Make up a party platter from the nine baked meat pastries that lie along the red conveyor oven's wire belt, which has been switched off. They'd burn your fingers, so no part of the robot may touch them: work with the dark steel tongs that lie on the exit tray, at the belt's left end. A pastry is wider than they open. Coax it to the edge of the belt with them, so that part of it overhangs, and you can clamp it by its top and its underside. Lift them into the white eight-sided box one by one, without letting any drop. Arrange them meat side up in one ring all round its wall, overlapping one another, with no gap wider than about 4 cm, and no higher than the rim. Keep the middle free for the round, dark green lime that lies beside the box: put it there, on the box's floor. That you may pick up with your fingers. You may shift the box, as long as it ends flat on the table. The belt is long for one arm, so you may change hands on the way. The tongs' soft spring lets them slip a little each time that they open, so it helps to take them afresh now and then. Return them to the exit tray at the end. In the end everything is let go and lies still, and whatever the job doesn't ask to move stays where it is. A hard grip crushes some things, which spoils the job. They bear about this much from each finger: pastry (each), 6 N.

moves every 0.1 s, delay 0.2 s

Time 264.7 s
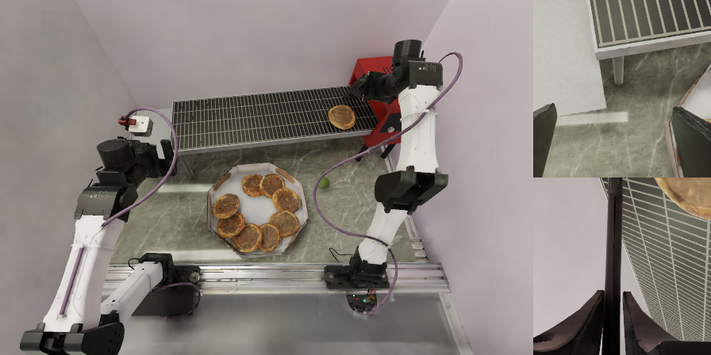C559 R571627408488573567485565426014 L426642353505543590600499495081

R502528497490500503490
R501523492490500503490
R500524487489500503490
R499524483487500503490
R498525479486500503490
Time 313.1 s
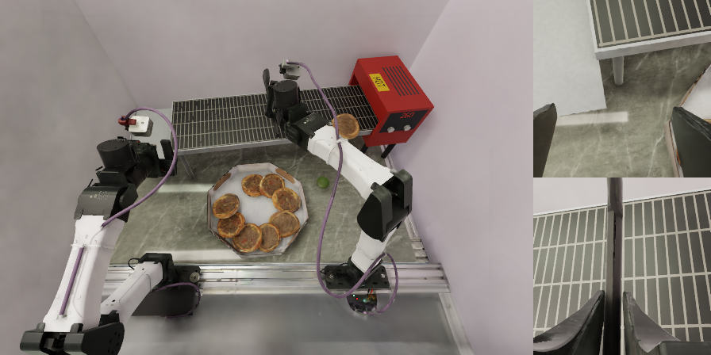C559 R509627402479526594595528513014 L426642353505543590600499495081

R532492481495506520490
R529494482496506517490
R533487480497507519490
R534483478498508522490
R527490480498506518490
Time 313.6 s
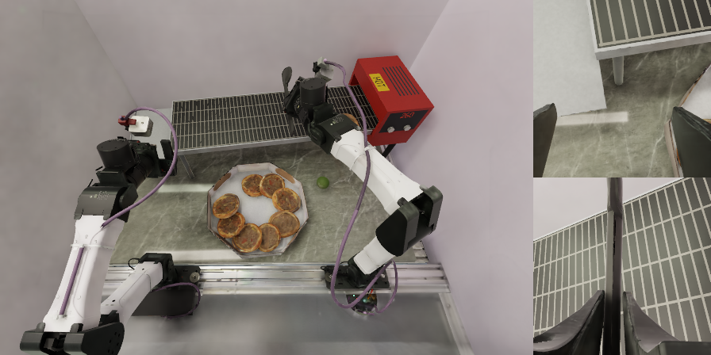C559 R522622397483526595586551502014 L426642353505543590600499495081

R530492478498507520490
R530494477497507522490
R523500481497505517490
R526498479497507519490
R526499477498508521490
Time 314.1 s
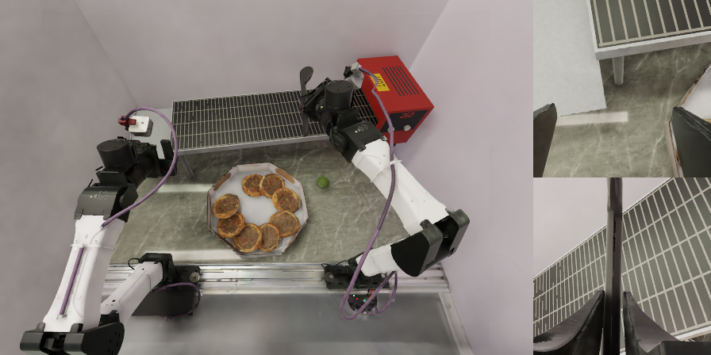C559 R534618391487525596574567492014 L426642353505543590600499495081

R531505473497509524490
R536506471497511526490
R533507471497511527490
R529510472497511527490
R526516473497511527490
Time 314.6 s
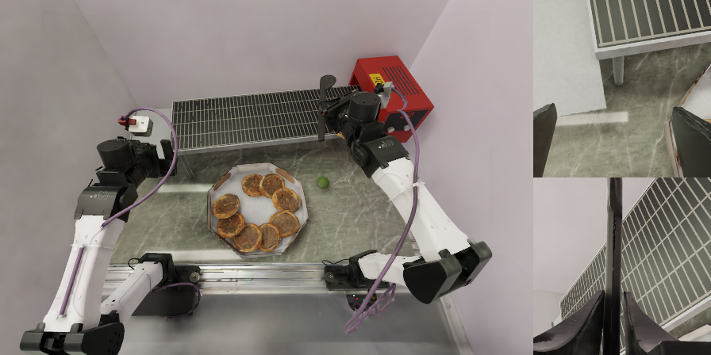C559 R546617382493524597552584483014 L426642353505543590600499495081

R526521475496511527490
R524525476496511527490
R522525479497510525490
R515522484498508520490
R511521488498507517490
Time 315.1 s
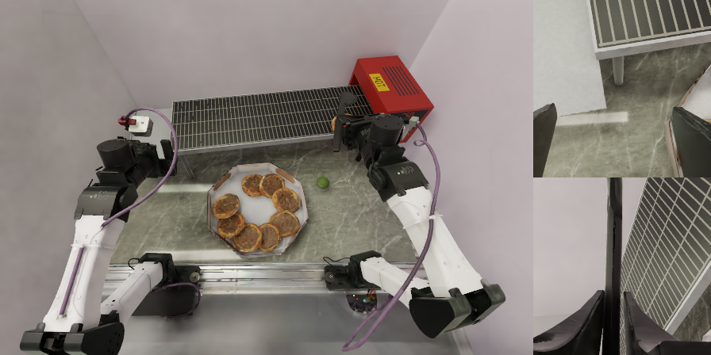C559 R557621371500526597521595475014 L426642353505543590600499495081

R509519491498506515490
R509520492498505513490
R509518493498505511490
R507516494498504509490
R505515495499503508490
